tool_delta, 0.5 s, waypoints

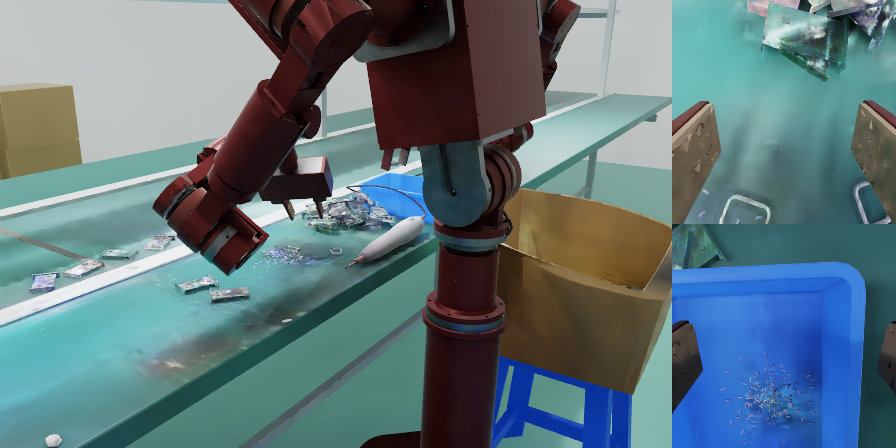R 148 334 1542, -18 98 10, 58 3 81, 74. L -62 371 1234, 20 80 56, 98 -11 -18, 54. Camera 440, 0 31 95, 100 0 0

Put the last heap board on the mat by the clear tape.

R500500500500500500499 L571549559508501478499
